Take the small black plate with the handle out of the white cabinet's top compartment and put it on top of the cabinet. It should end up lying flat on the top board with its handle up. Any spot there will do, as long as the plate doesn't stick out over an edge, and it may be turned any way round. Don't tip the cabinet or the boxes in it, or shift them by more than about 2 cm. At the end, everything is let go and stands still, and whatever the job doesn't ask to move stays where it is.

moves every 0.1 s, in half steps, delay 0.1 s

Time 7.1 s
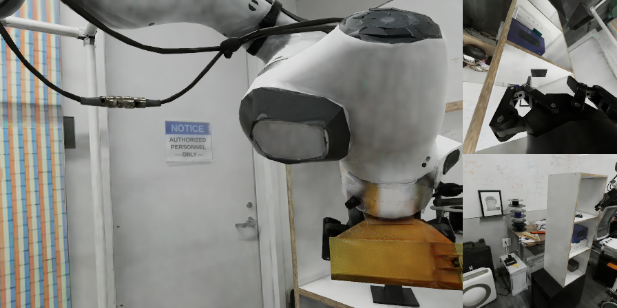C497 R549543359522576561406500534088e429440318

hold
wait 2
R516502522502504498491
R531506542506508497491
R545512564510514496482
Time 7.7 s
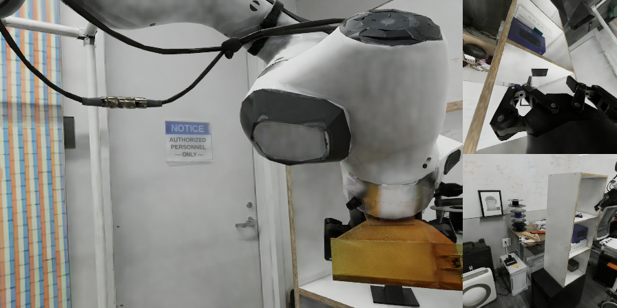C497 R551543360523576561406501535082e430441318

R555518576513518496488
R542516560512516498491
R537526555512514500490
R534530547510512500491
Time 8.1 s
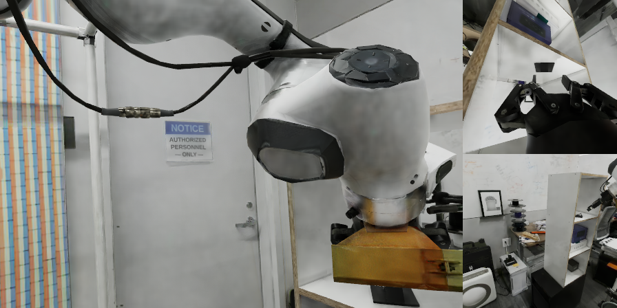C497 R557545369530572563409503541066e436443316

R533532543508510501493
R529534540506506501500
R524532535
R519528529
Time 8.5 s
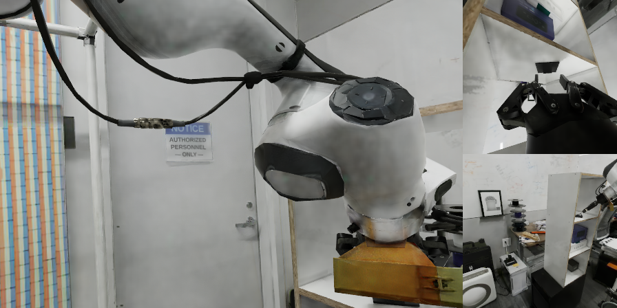C497 R560549374533570564411501545057e442446314

R516524524
R513520520
R511518516
R509518517
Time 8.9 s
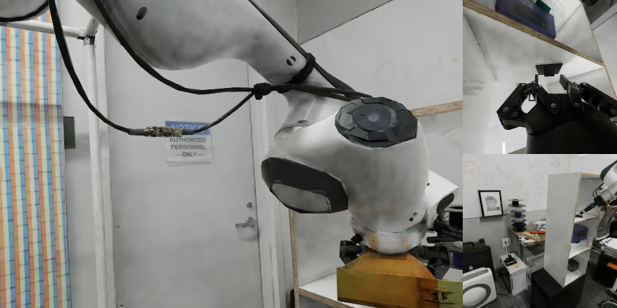C497 R562553377533569564411500546057e446448312

R509518515
R507516515
R506512511
R505510507
